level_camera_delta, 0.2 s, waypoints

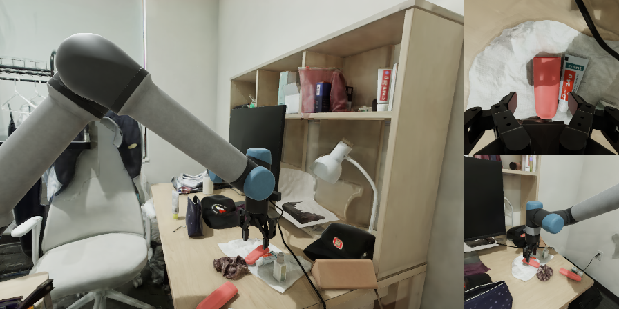R 88 385 690, 0 100 0, 77 0 -64, 66. Camera 445, 0 15 99, 100 -3 0

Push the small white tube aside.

R493520505500501501499
